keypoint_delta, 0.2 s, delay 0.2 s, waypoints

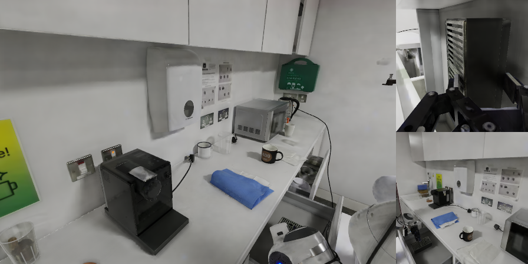R 427 722 612, 55 50 67, -31 87 -39, 59. Camera 594, 0 35 94, 100 0 0

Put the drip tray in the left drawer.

R503522507486535484511465515
